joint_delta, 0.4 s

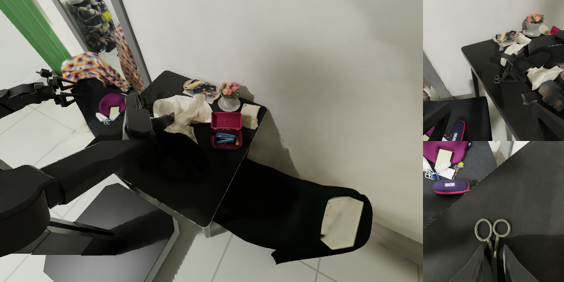R joints -58 -4 83 -44 -60 0 40, 560 133 16, 35 42 -84, 77 -64 1, 22. L joints -8 -57 -5 118 55 -4 -24, 394 281 208, 81 -47 -34, -50 -87 0, 92. Camera 129 -572 805, 46 25 -85, 48 -88 0

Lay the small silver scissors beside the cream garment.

R491512491462498485524502 L500500500500500500500501
